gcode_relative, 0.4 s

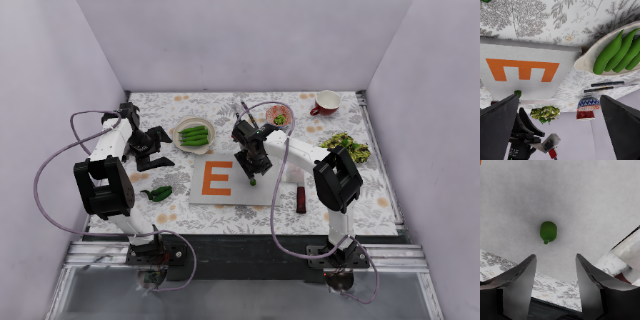R 274 -34 75, 19 11 -98, 54 -84 1, 44. L 329 284 134, 13 -26 -96, 97 24 7, 93. Camera -198 2 934, 53 2 -85, 2 -100 -2

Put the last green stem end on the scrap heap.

T1 G91 G1 X-0.8 Y0.1 Z-1.2 A0.0 B0.0 C-0.1 S44.4
T2 G91 G1 X0.0 Y0.0 Z0.0 A0.0 B0.0 C0.0 S92.7
